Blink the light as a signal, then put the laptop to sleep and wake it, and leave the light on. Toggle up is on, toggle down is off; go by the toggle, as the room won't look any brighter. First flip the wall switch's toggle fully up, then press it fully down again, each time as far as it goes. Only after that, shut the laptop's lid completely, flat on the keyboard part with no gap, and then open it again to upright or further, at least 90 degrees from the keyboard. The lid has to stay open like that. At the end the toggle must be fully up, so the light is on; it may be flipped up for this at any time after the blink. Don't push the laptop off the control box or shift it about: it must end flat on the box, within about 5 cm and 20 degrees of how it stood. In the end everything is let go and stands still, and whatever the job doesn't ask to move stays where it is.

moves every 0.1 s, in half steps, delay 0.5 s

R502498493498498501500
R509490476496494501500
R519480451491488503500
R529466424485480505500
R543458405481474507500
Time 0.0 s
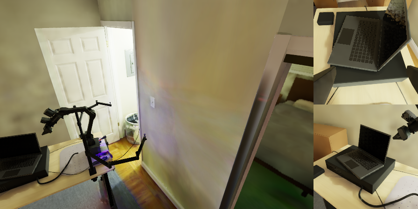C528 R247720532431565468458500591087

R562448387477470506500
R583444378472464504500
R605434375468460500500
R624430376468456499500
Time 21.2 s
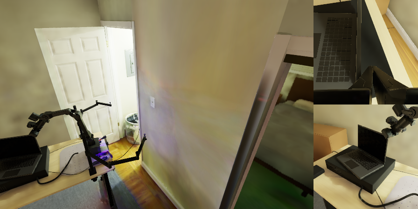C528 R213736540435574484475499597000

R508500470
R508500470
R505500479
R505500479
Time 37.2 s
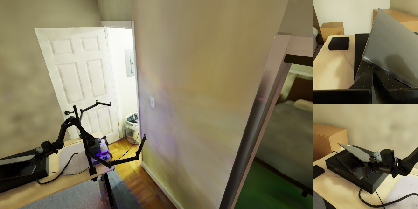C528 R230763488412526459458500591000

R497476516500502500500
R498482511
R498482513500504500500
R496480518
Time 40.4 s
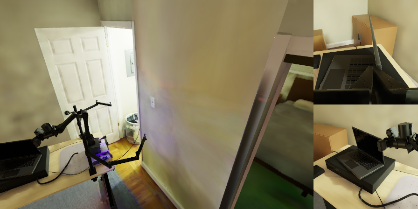C528 R222736520407525474473501596000

R493500528
R495502521
R496502518
R496506518
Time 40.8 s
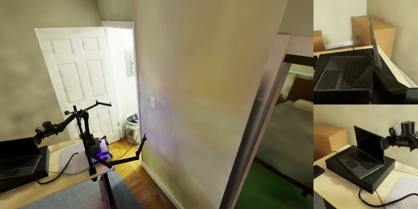C528 R220735526407525474473501596000

R496508518
R495510517
R497508516
R496510514
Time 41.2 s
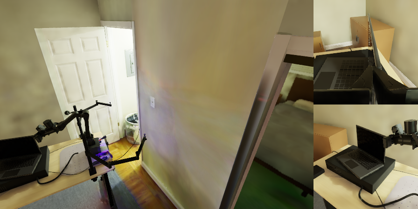C528 R218733531406524474473501596000

R498510511
R500508511
R499508509
R499508509
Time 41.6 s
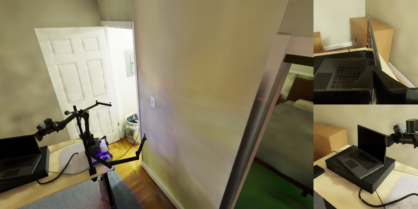C528 R217733535406523474473501596000

R499508509
R499510509
R499510509
R499510509
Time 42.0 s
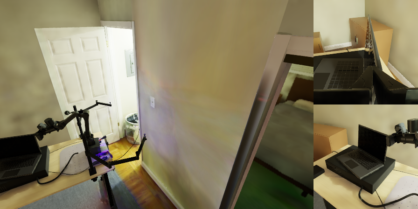C528 R217733537406523474473501596000

R499510509
R498510507
R498510507
R499508509
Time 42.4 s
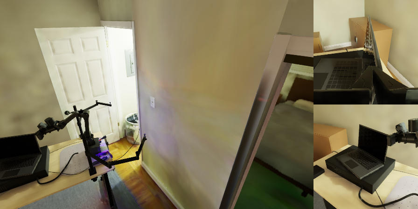C528 R216733539406523474473501596000

R498510507
R499508504
R500508500
R500510500
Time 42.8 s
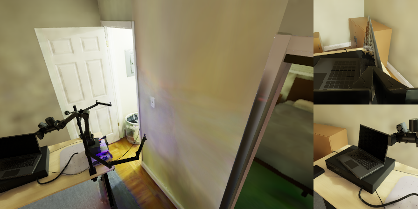C528 R216733541406523474473501596000

R502508499
R500508500
R500508500
R502506499
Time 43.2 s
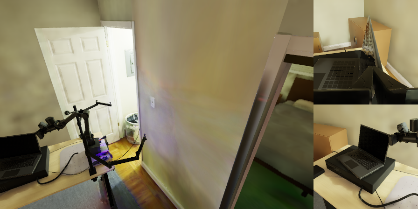C528 R216733542406523474474501596000

R502506499
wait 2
R512498498501500497514
R523494498502500495512
R528490496502500495511
R527488499502500495500
R529488498
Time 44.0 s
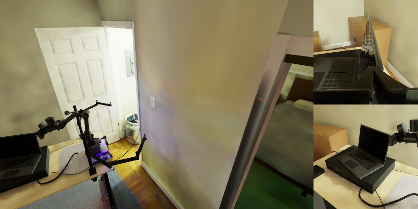C528 R216734542406524474474501596000

R528488496501500496500
R527490497
R522492497501500496500
R516482499502500493540
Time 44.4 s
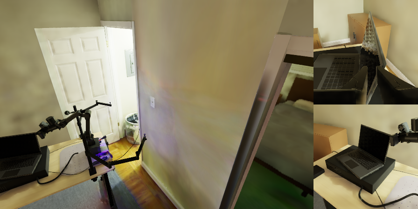C528 R220733542407528475474501597011

R513474502501500491540
R513468502501500491540
R513470502503500490539
R513470502503500490525
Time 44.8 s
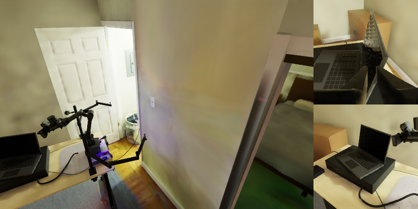C528 R225732541408531475474500597011

R515468499503500490507
R515470499503500490500
R509478501500500494500
R504490501
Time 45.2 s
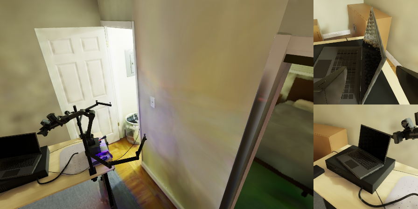C528 R228727542410537476474500597070

R500496500
hold
hold
R501496497
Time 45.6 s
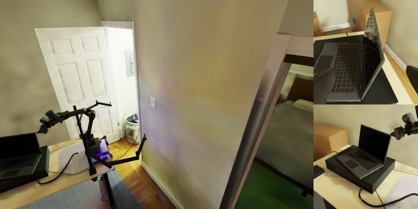C528 R231722542413544477474500597086

hold
hold
hold
hold
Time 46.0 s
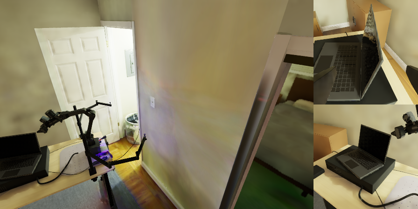C528 R231721543413544477475500597086

hold
hold
hold
hold
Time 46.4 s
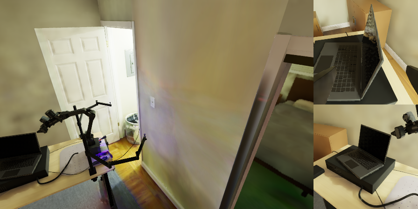C528 R231721542413544477475501597086

hold
hold
hold
hold
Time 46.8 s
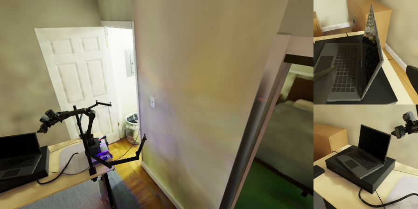C528 R231721542413544477475501597086

done
